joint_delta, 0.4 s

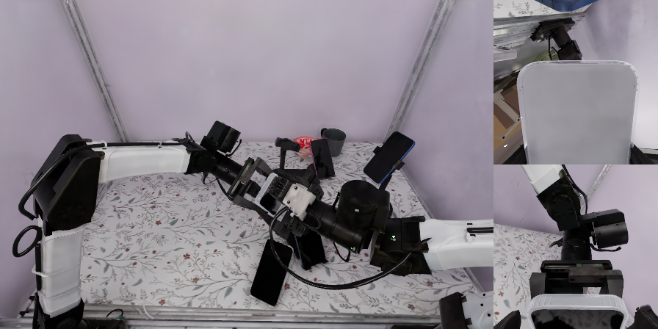R joints 68 73 39 29 17 -30, 201 -34 276, 64 76 -8, 67 -51 54, 93. L joints -42 116 89 -17 71 -105, 239 -37 224, -47 -85 -23, 68 -51 53, 76. Camera -174 4 668, 76 3 -64, 2 -100 -2

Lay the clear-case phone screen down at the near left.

R455335459280313681501 L518453447429393610485
